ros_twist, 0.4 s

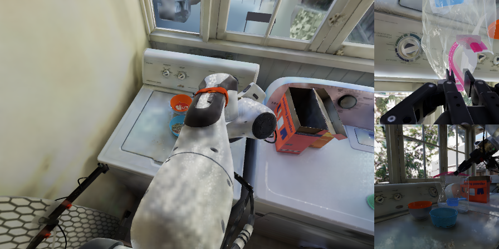R 695 -24 232, 75 32 -58, -39 92 1, 18. Camera 161 -36 769, 55 19 -81, 29 -96 -3

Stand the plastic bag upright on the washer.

twist: {linear: {x: -0.001, y: -0.001, z: 0.001}, angular: {x: -0.01, y: 0.00, z: 0.00}}
gripper: {position: 0.062}
